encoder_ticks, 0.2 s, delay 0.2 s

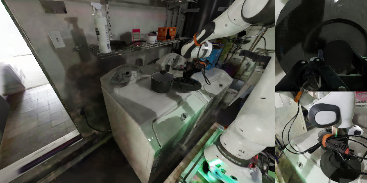R joints -6 9 -31 -125 2 133 -37, 441 -332 73, -2 -3 -100, -2 100 -3, 54. Camera 78 476 493, 65 -49 -58, -59 -81 1
1978,2149,1700,628,2066,3563,1625,54

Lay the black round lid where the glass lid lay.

1971,2188,1706,632,2092,3611,1609,14
